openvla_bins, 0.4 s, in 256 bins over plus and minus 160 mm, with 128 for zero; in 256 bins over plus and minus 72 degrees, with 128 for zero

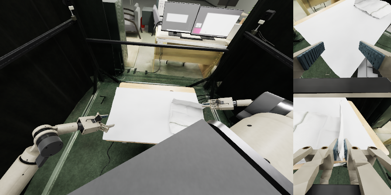R 476 62 826, -79 11 61, 24 -85 47, 12. L -233 150 648, 52 5 85, 66 61 -44, 75. Base. Head -27 52. Camera 743, 5 -62 -78

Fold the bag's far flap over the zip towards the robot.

122 121 112 135 128 125 0 128 128 128 128 128 128 254 128 128 128 128 128
